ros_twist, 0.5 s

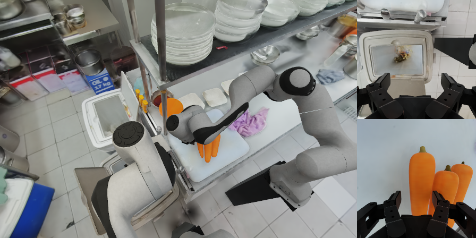R 402 -5 60, -13 -44 -89, -45 -77 45, 54. L 332 309 296, -1 0 -100, -100 -2 1, 85. Camera 149 305 946, 43 -28 -86, -52 -85 2

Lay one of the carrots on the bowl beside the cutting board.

right_twist: {linear: {x: 0.000, y: 0.000, z: 0.001}, angular: {x: 0.00, y: 0.01, z: -0.01}}
right_gripper: {position: 0.001}
left_twist: {linear: {x: 0.000, y: 0.000, z: 0.000}, angular: {x: 0.00, y: 0.00, z: 0.00}}
left_gripper: {position: 0.085}
